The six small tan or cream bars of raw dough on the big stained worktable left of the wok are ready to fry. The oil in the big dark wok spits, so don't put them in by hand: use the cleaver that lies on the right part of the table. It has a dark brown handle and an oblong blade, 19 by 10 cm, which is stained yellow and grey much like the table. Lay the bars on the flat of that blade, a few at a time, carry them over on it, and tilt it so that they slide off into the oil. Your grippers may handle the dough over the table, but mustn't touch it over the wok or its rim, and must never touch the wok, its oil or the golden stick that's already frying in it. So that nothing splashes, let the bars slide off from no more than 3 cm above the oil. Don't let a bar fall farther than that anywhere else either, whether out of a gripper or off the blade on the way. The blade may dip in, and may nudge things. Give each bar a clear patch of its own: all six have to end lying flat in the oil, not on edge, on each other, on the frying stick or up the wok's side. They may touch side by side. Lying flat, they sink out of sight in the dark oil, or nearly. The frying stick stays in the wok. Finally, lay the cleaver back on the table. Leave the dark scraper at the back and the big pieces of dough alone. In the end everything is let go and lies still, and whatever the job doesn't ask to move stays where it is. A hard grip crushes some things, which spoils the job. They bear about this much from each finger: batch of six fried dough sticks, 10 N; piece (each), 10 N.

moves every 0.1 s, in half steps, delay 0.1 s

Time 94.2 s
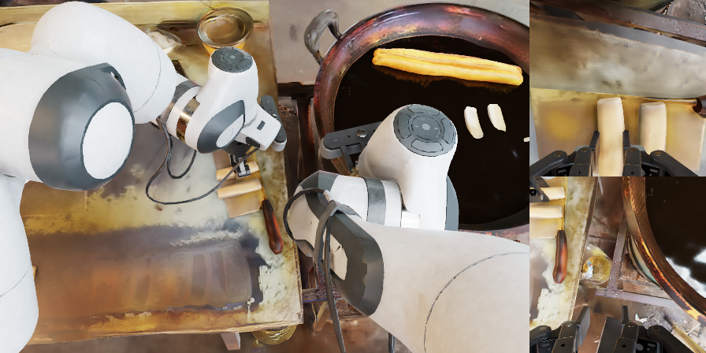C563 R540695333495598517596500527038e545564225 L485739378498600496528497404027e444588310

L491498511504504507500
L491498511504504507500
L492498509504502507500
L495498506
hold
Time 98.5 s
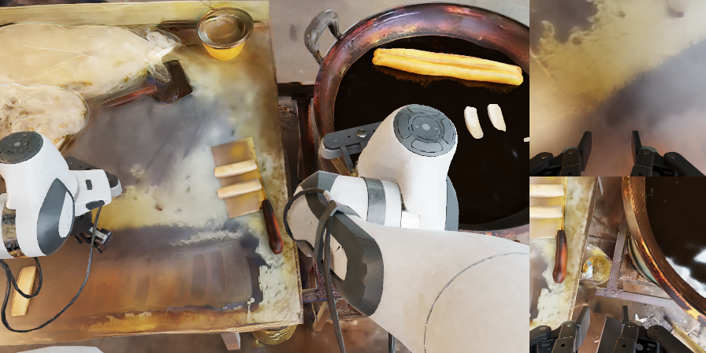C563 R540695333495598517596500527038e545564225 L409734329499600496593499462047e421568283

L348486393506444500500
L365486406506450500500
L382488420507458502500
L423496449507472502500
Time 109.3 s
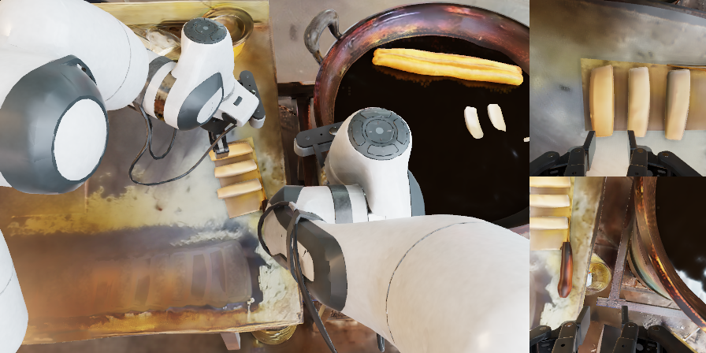C563 R530699339500598521596494527038e544563236 L472727383497600499528500404038e439581304

R337644621490500516500 L392420327500502494500
R373620597491502518500e553556760 L425438369503502495500
R384620585491502518500e534574731 L426438373505502494500
R396624575492500513500 L423436371505502494500
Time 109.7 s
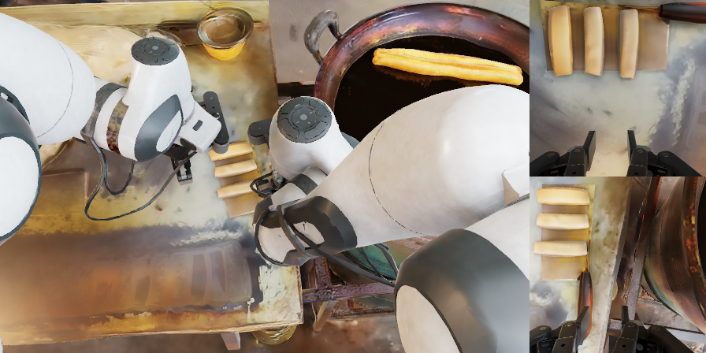C563 R513712352500598520596494527038e547565267 L457718363498600498528498404038e434569285

R416616554493500511500 L418436367505504494500
R436608535494498508500 L408434363505504496500
R458588520495498506500 L422442386506502498500
R476570510497498505500 L440450410506502498500
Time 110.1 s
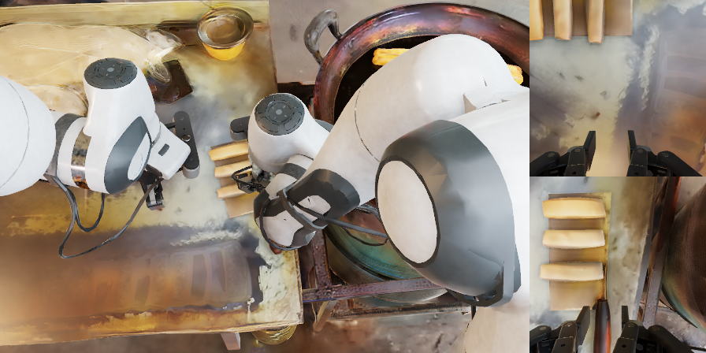C563 R503724359497598518597498526038e548572286 L446711346499600497527498404038e433563267

R485552505 L465464444505502496500
R486540502 L484478469505502494500
R488536502 L493488483505502494500
R485534500 L497492490503502495500
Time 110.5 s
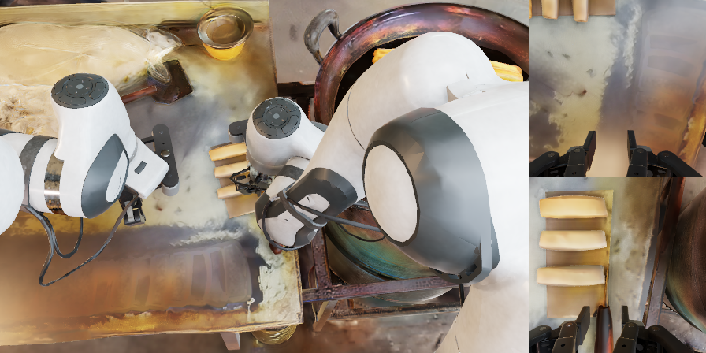C563 R502727360497598518597499526038e546575290 L441707338498600499527499404038e433561253

R485534500 L498494492503502495500
R487536500 L498492494503502495500
R487534498 L498492494
R491532497 L497492497
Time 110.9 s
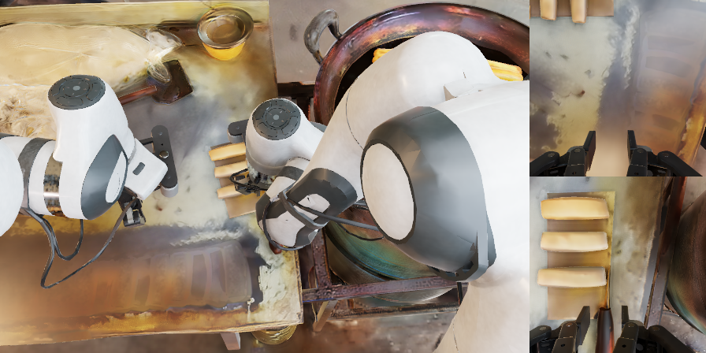C563 R502728360496598518596499526038e546576291 L441707338499600498527499404038e433561252

R493522498 L495494497
R498512501 L496496499
R501500502
R503492501
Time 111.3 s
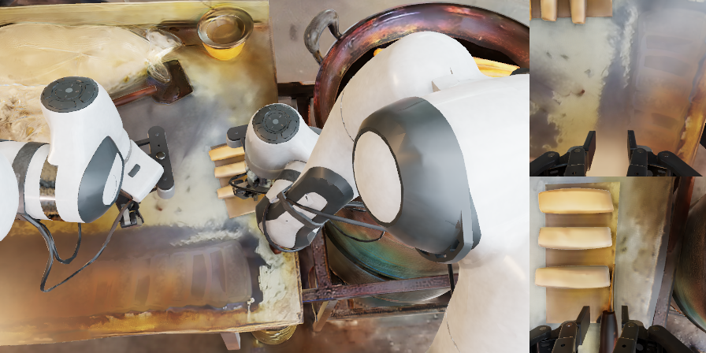C563 R500732360495598517596501527038e545578295 L440706337500600500526500404038e433561250

R502490499 L503502503
R503490497 L503504503
R503492497 L503504503
R503492497 L503504501
R503492497 L503504501
R503492497 L503504501
R503492497 L503504501
R503492495 L503504501
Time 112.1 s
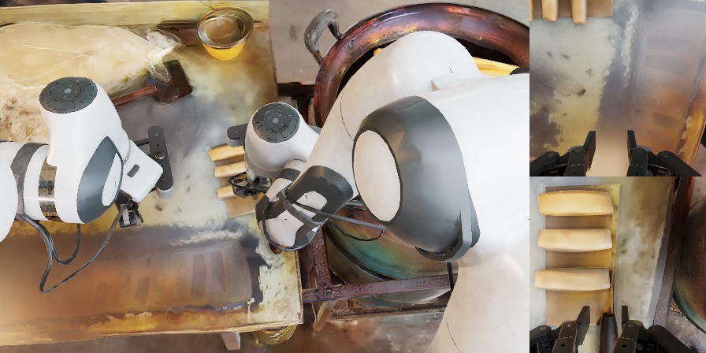C563 R500732361494598517596501527038e545578295 L440706337500600500526500404038e433561249

R505494494 L503504501
R504496492 L503504501
R503500491 L503504501
R503500491
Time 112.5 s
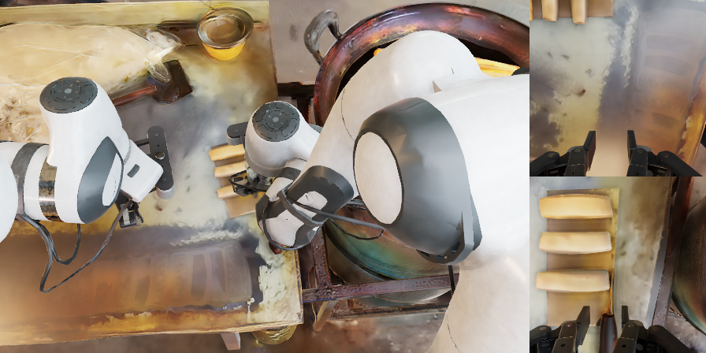C563 R500731361494598518596501527038e545578294 L440706337500600500526500404038e433561249

R502500493
hold
hold
hold
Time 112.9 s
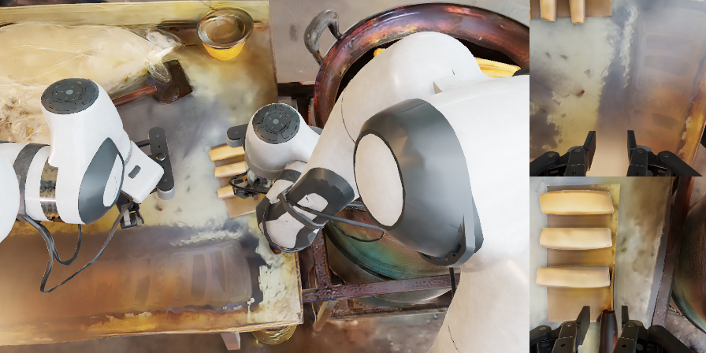C563 R500731360495598517596501527038e545578294 L440706337500600500526500403038e433561250

L501498504
L501498504
R502506499 L501498502
R502512499
R503516497
R501522497
R502528499
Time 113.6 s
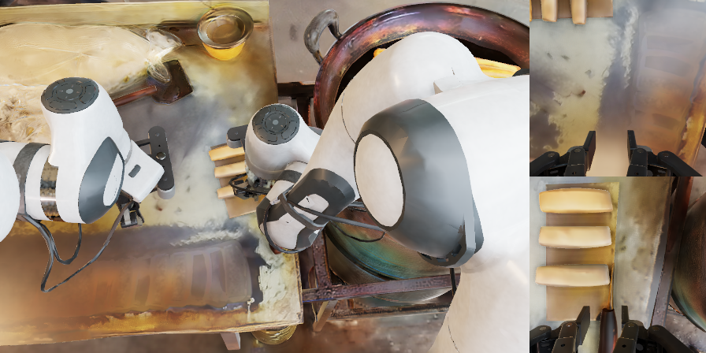C563 R501731359495598517596500527038e545578294 L441706337500600500526500403038e433561250

R499530503
R495534504
R491538505
R489538504
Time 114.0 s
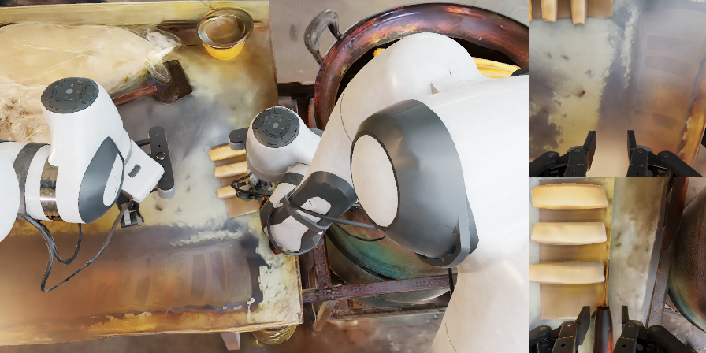C563 R502732359497598517596498526038e545578294 L441706337500600500526500403038e433561250

R487540506
R487540506
R488538508
R487536511
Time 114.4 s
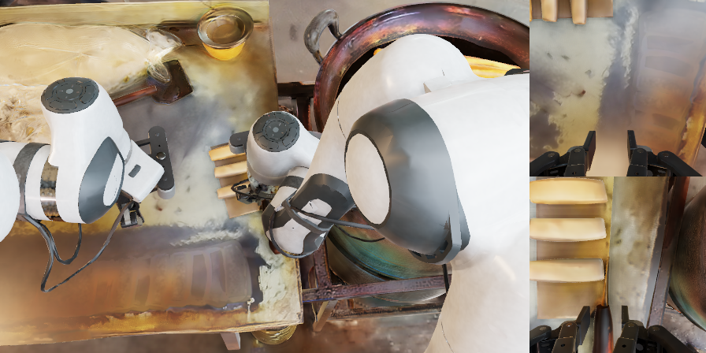C563 R502734358497598517597499526038e544578295 L441706337500600500526500403038e433561250

R487532512
R487530512
R486528515
R486528515
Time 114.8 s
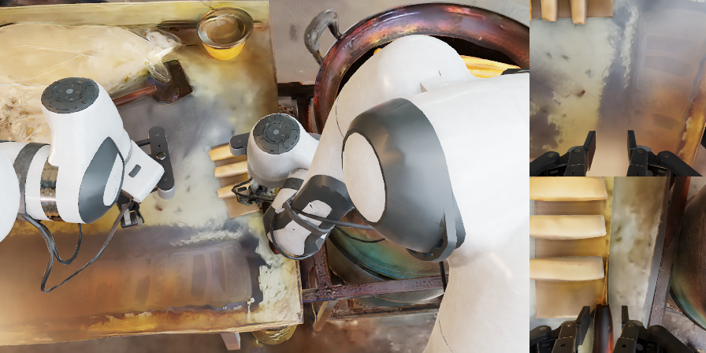C563 R503735358497599517597499526038e543579296 L441706337500600500526500404038e433561250

R486528515
R487526512
R490522509
R494514506
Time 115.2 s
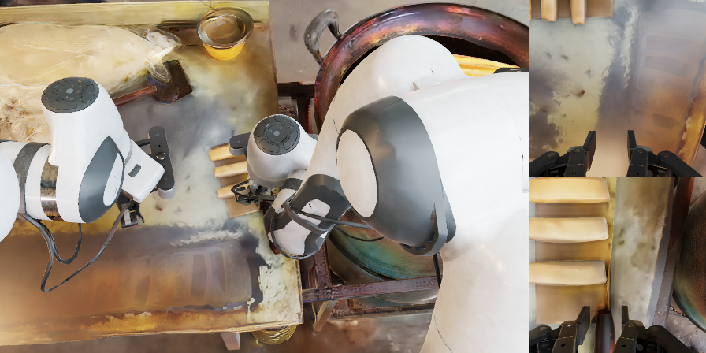C563 R501737359495598517596500527038e543581297 L441706337500600500526500404038e433561250

R499506504
hold
R504494499
R503494497
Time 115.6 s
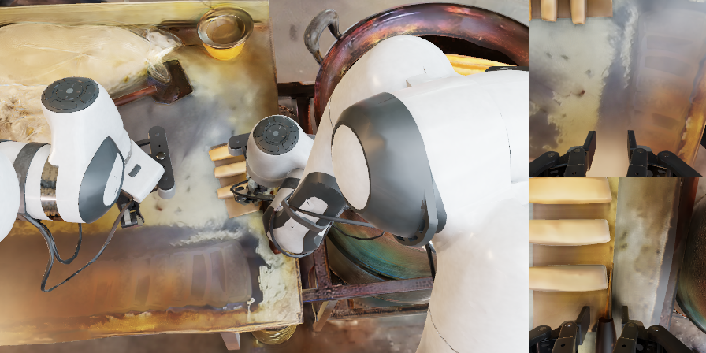C563 R501739360495598517596501527038e542583299 L441706337500600500526500404038e433561250

R503494495
R503494495
R503494497
R503494497
R503494497
R503494497
R503494497
R503494497
R503494495
R503494495
R503494495
R503496495
R503496495
R501498497
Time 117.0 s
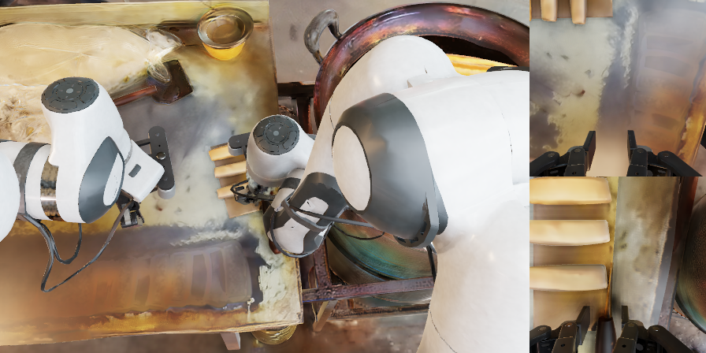C563 R501739360495598517596501527038e542582299 L441706337500600500526500404038e433561250

hold
hold
hold
hold
R500502500498502501462
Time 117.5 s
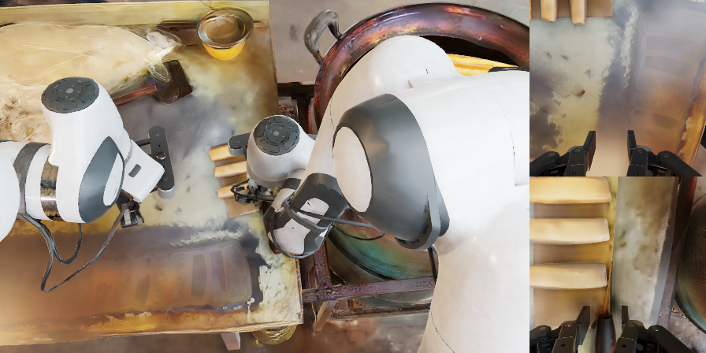C563 R501738360495598517596500527038e542582299 L441706337500600500526500404038e433561250

R500502500498502501462
R501502502500502500464
R501500502500502500481
R499500503500502500483
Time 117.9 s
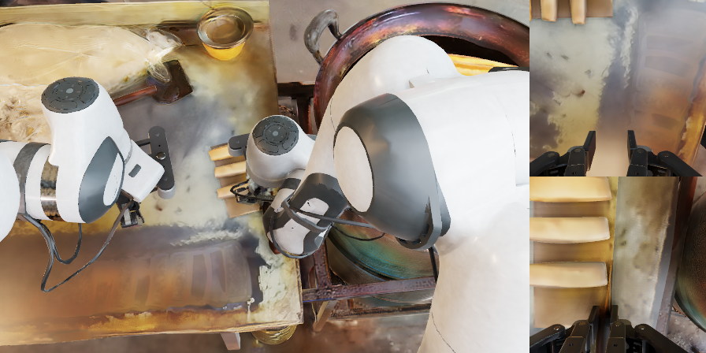C563 R501738359495598517596500527017e542582299 L441706337500600500526500404038e433561250

R499500503500500500483
R499500503500500500483
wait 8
R499496503
R499492503
R499480503
R501470502
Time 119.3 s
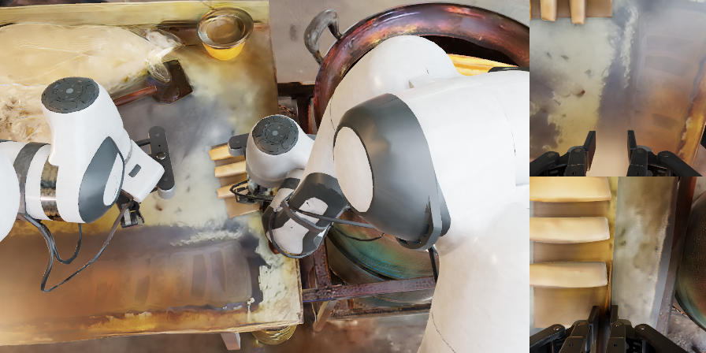C563 R501738359495599516597500526017e542582298 L441706337500600500526500404038e433561250

R501466504
R502464506
R504470505
R503476501
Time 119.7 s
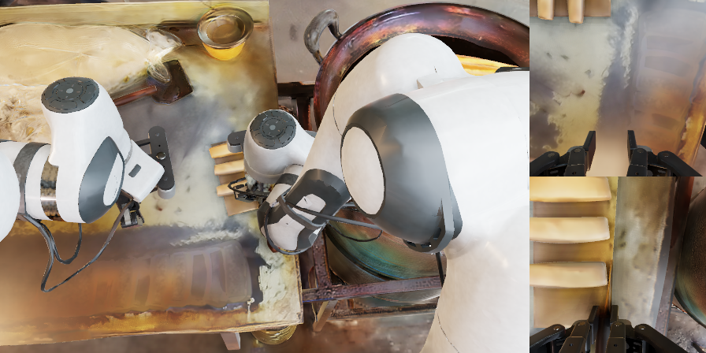C563 R501736360496599516597500524017e544581298 L441706337500600500526500404038e433561250

R504482499
R501484497
R501484496
R501484497
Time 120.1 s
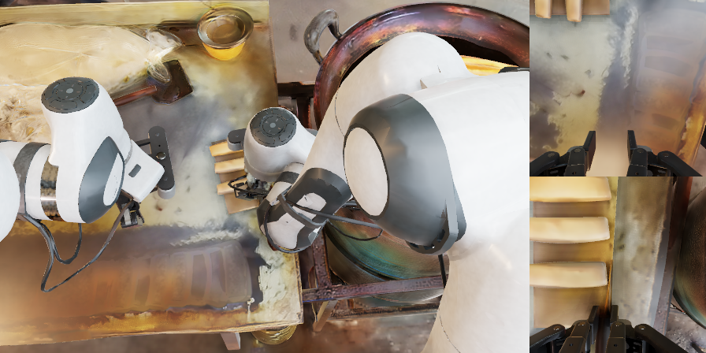C563 R501736360496599516597500525017e544580297 L441706337500600500526500404038e433561250

R501484497
R503486497
R501492497
R499496498
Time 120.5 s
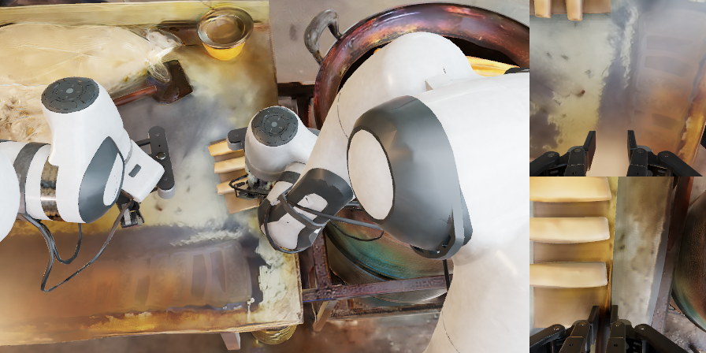C563 R501734360496599516596500526017e545579296 L441706337500600500526500404038e433561250

hold
R494502502
R495504504
R497504503
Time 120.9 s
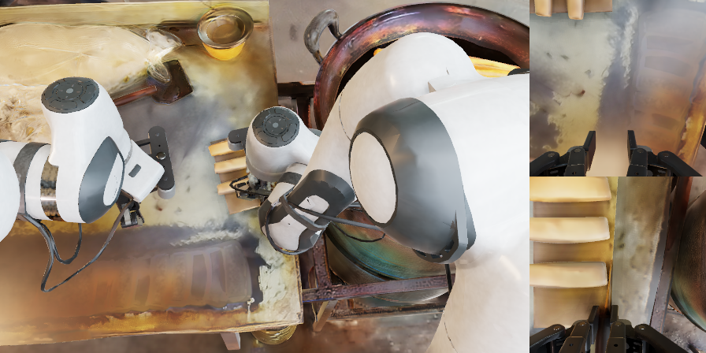C563 R501733359496598517596500527017e545578295 L441706337500600500526500404038e433561250

R497504503
R499504503
R499504503
R498504501
R498504501
R498504501
R498490501
R498476501
R510434505
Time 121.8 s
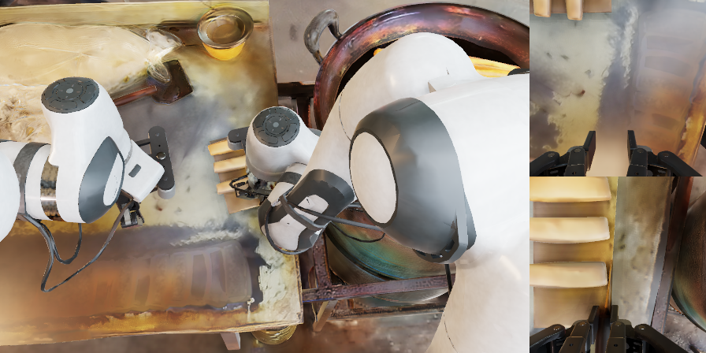C563 R501733359495598517596501526017e545578294 L441706337500600500526500404038e433561250

R527394506499502498490
R567350512501504496490
R600322512502506493490
R643322515503508489490
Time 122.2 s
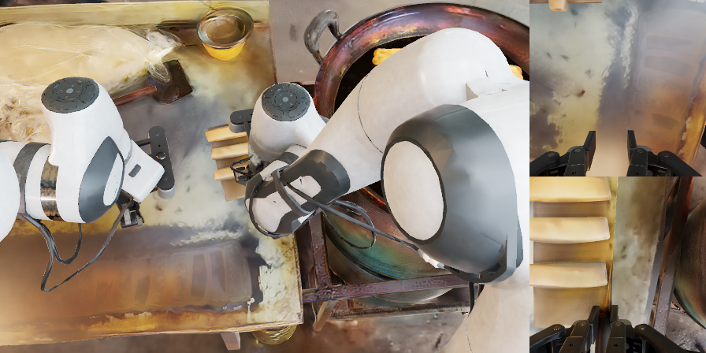C563 R502721363490598515597506525017e550573287 L441706337500600500526500404038e433561250

R669332516502510487490
R682374518502514487490
R677408521503514491490
R670448528502514493490
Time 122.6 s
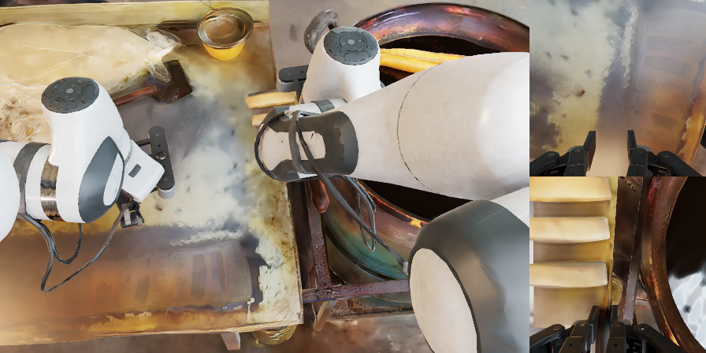C563 R525699367494599516598502520017e550564267 L441706337500600500526500404038e433561250

R667476531499514498490
R665490538497514499490
R663492543496514501490
R657494553496514501490
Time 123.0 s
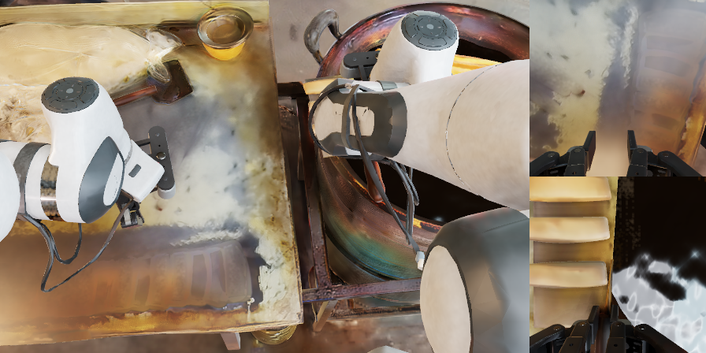C563 R552694370498598518599499513017e552563263 L441706337500600500526500404038e433561250

R657496563497514503490
R658508569496512501490
R663520570495512497490
R653542567495510491490
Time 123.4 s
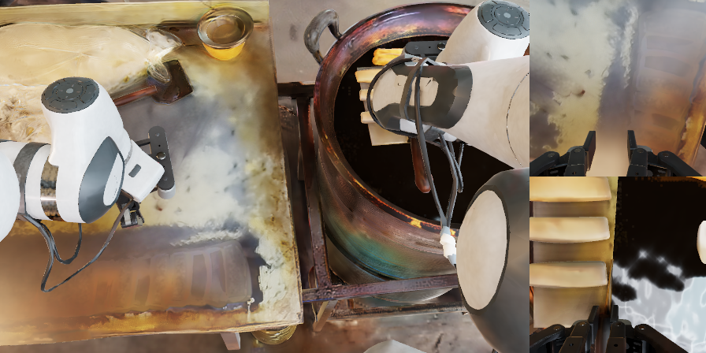C563 R576693376499598519600500505017e558564267 L441706337500600500526500404038e433561250

R642562564496508487490
R612580555496508482490
R585592550498510480490
R549590543498508480490
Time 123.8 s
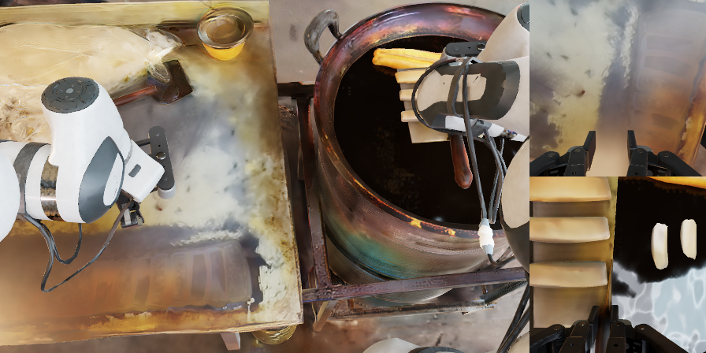C563 R597701380507598517600493502017e568569276 L441706337500600500526500404038e433561250

R522584537498506480490
R507562534498504482490
R503542529500502485490
R508520527500502487490
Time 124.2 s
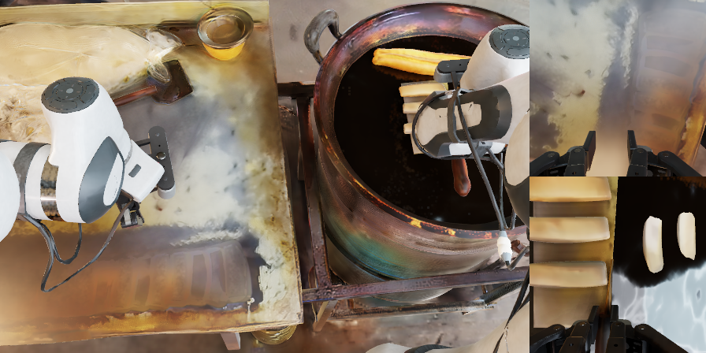C563 R600713382514598516599486500017e573574285 L441706337500600500526500404038e433561250

R516506522501502489490
R519502521501504491490
R517500520502504493490
R514502519502504493490
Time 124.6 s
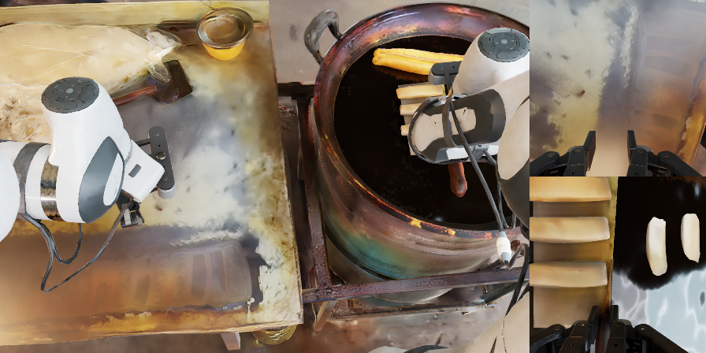C563 R600715383516597516599484500017e572575287 L441706337500600500526500404038e433561250

R512502517500502494490
R509504516500502494490
R506506513
R504506507
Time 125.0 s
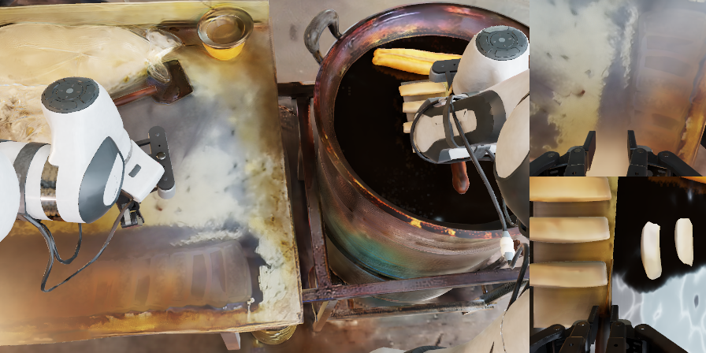C563 R601714385518597517598482499017e572575287 L441706337500600500526500404038e433561250

R503504501
hold
R503498495
R500496494
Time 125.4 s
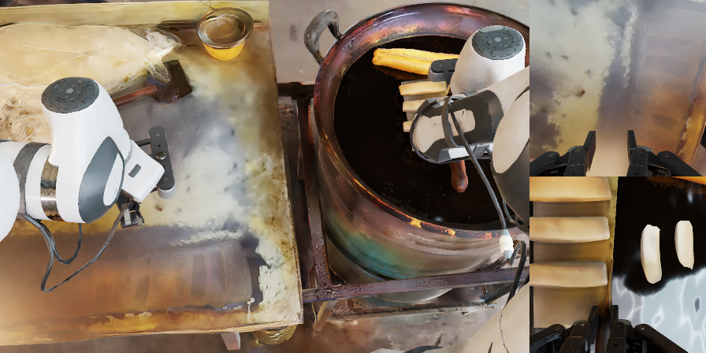C563 R602715386519597517598481499017e572576289 L441706337500600500526500404038e433561250

R501496496
R499496496
R499496496
R499496496
R499496496
R499496496
R499496496
R499496496
R499496496
R499496496
R499496496
R499496496
R499498496
R497500497501500497490
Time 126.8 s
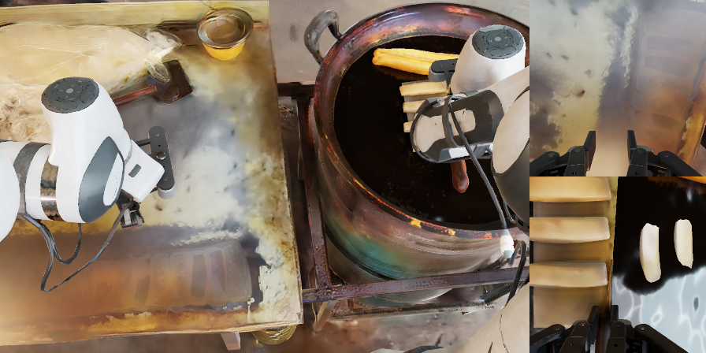C563 R602715386519597516598481499017e572576289 L441706337500600500526500404038e433561250

R497506497501500491490
R494512495500500487490
R491514497500500481490
R489514497502500479490
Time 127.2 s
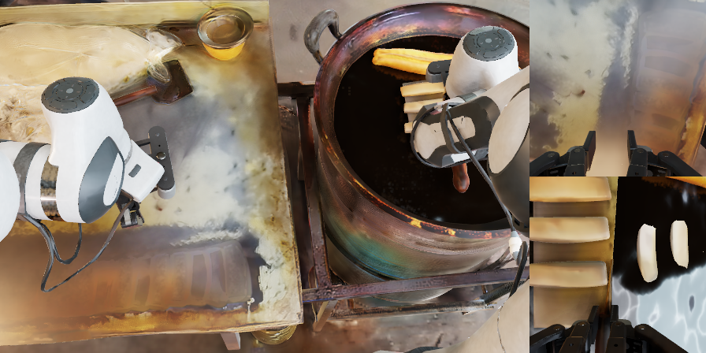C563 R602715386524596516597476499017e571576289 L441706337500600500526500404038e433561250

R487506498501500477490
R489502497499500477490
R491496497499498477490
R493490498498498475490
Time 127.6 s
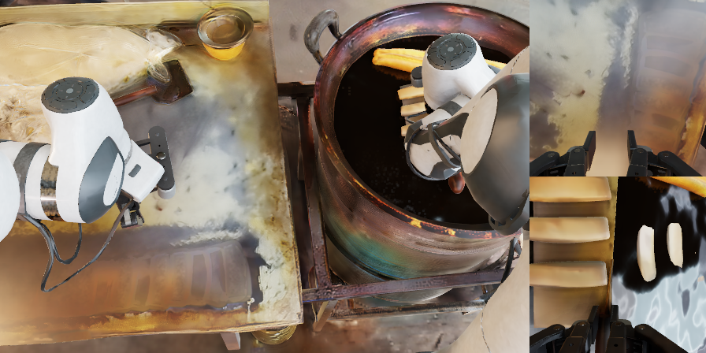C563 R600716386535592517593464498017e566576291 L441706337500600500526500404038e433561250

R496488499499498477490
R496486501498500482490
R501490502500500487490
R507494502499498492490
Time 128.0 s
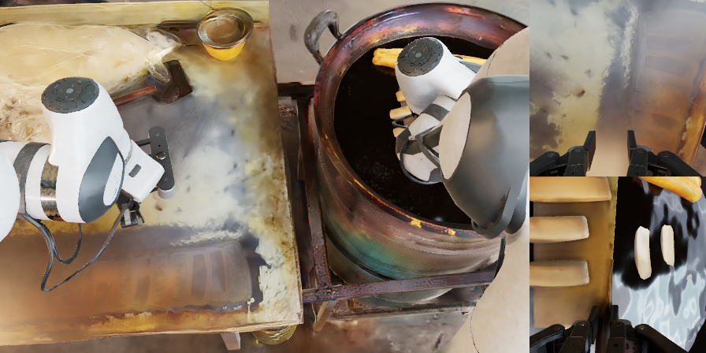C563 R598714385545588517589455498017e562576291 L441706337500600500526500404038e433561250

R524498503
R538502501
R555502501
R566504504
